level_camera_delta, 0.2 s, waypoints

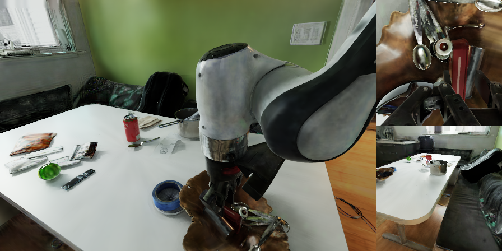R 77 358 306, 9 99 7, -68 11 -72, 39. Camera 439, -1 43 90, 100 3 0

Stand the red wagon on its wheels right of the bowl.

R499513503502499500499
